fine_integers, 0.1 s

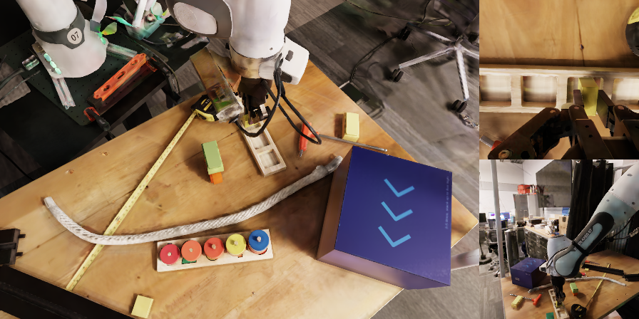R 523 122 38, -1 -2 -100, -91 42 0, 15. Camera 765 -190 602, -30 34 -89, 75 66 0
52341,12164,3795,16762,-26344,105,1493

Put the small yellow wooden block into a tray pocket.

52528,12274,3195,16458,-26607,213,4
